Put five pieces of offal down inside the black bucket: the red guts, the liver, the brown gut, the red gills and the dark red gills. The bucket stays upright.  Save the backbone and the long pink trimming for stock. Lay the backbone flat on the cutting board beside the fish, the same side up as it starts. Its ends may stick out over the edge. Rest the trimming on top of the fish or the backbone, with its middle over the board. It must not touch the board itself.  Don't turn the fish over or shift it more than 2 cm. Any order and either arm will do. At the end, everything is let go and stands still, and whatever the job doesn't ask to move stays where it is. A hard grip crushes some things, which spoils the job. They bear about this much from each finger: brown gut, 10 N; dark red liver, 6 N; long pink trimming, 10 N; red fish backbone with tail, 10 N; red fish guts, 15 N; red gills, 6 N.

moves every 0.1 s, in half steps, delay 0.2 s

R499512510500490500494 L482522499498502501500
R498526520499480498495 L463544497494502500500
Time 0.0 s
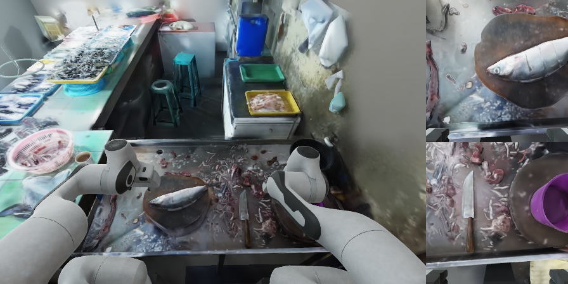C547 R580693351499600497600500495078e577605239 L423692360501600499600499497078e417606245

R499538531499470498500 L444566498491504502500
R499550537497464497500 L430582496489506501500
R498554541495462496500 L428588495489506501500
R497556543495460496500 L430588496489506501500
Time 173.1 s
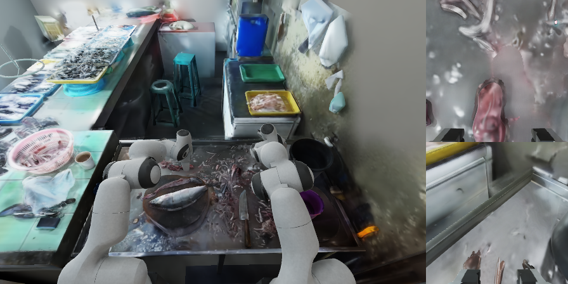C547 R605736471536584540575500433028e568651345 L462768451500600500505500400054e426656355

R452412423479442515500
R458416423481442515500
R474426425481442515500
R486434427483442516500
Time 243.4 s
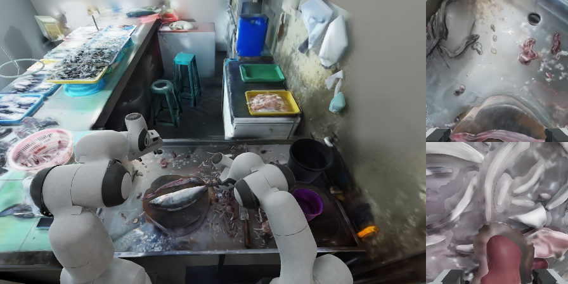C547 R540775433542588522513471595053e548651340 L414713421500600500581500559076e421608315

R499510510
R499510510
R497510510
R498508508
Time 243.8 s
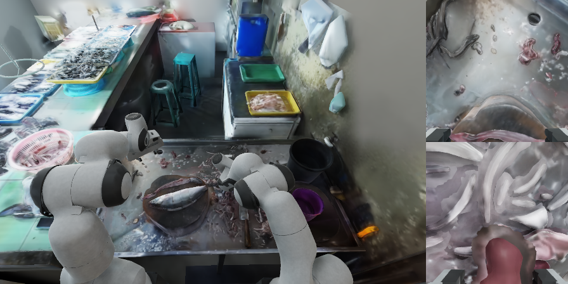C547 R540775433541588522512470595053e548652340 L414713421500600500581500559076e421608315

R501506504
R501504502
hold
hold
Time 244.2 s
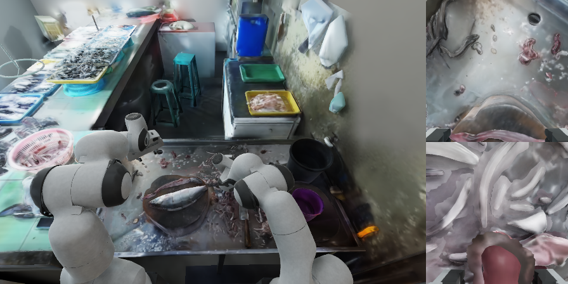C547 R540777434540589523512470594053e548653341 L414713421500600500581500559076e421608315

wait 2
R498500499
R498504501
R498504501
R498504501
R498502499499500502477
R498502499499500502477
R498502499499500502490
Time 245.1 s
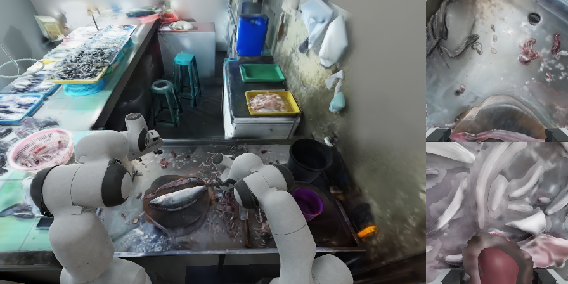C547 R540777435540589524512469594040e548654341 L414713421500600500581500559076e421608315

hold
hold
hold
hold
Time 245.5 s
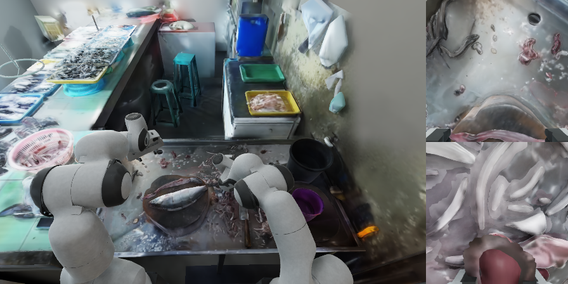C547 R540777435540589524512469594029e548654341 L414713421500600500581500559076e421608315

hold
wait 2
R500500500500500500508
R500500500500500500508
R500500500500500500506
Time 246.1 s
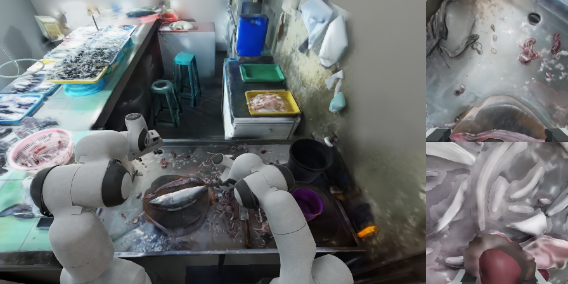C547 R540777435539589523513470594031e549654341 L414713421500600500581500559076e421608315

hold
hold
hold
R500500500500500500492
R500500500500500500492
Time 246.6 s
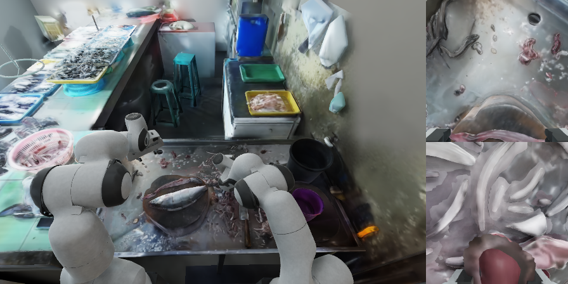C547 R540777435539589523513469594035e549654341 L414713421500600500581500559076e421608315

R500500500500500500494
R500498500
hold
hold
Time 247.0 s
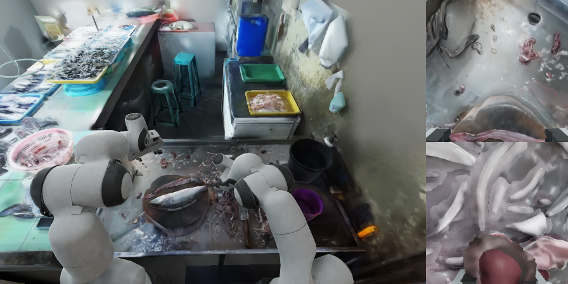C547 R540777435539589524513469594029e549653341 L414713421500600500581500559076e421608315

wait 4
R501488498
R501480498
R501460498
R501440498
R504446495
R505458489
R510474480495500496500
R511484476493500496500
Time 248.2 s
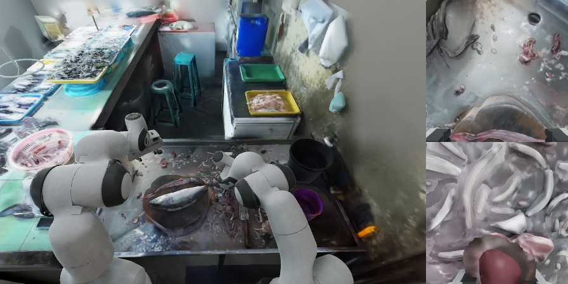C547 R538772437538589526513467594029e549652340 L414713421500600500581500559076e421608315

R511488476493500496500
R511486478495502496500
R508486481495502496500
R504486487
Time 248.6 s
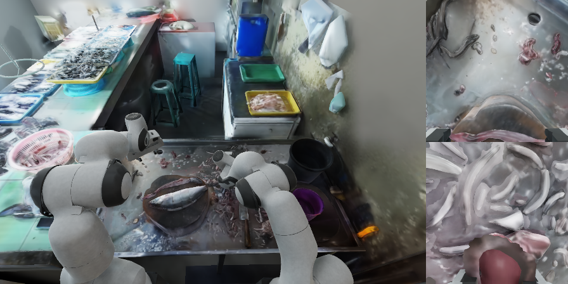C547 R539771436539589525512468594029e549650340 L414713421500600500581500559076e421608315

R500492492
R497496495
R497502497
R498504499
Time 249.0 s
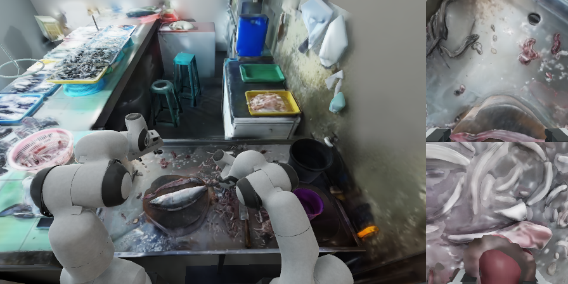C547 R540769434540589523513470594029e550648339 L414713421500600500581500559076e421608315

R498504501
R499504504
R499502504
R499502504
